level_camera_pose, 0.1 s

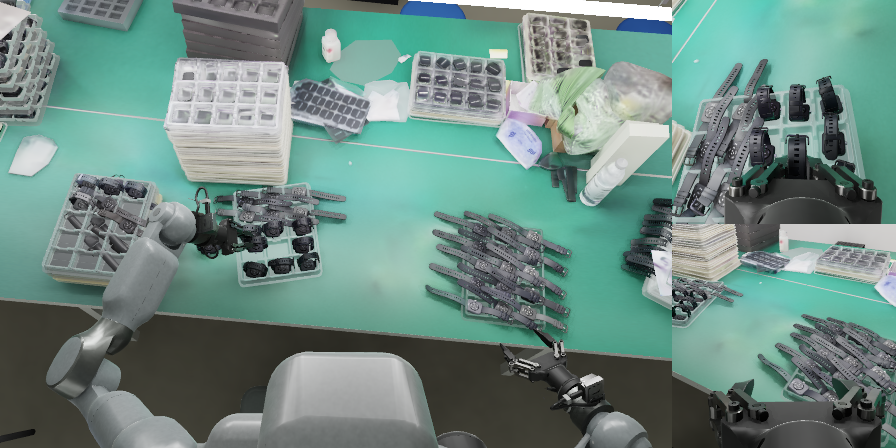R 432 1191 283, -31 59 75, 93 0 38, 89. L -203 1299 567, 55 80 23, 14 18 -97, 21. Camera 1414, 1 90 43, 100 -1 0
R608798321469559575593500538089 L449825392555580523514518403021

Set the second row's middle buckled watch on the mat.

L441825389555580523514518403000
